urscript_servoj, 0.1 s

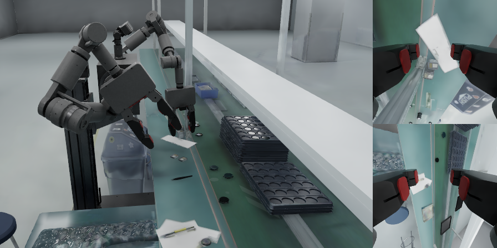R joints 140 27 106 109 -50 109 -64, 179 -494 371, 55 3 -83, 83 0 55, 106. L joints 144 -85 37 106 62 57 -2, 348 288 74, 5 7 -100, -99 -15 -6, 106. Camera 94 -1768 879, 13 93 -34, 99 -13 0
servoj([2.4485, 0.4665, 1.8456, 1.9076, -0.8811, 1.9090, -1.1181]) # right
rq_move(0) # right
servoj([2.5177, -1.4891, 0.6444, 1.8430, 1.0776, 0.9970, -0.0287]) # left
rq_move(0) # left

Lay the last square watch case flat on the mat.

servoj([2.5049, -1.4388, 0.6976, 1.8678, 1.0885, 0.9888, 0.1325]) # left
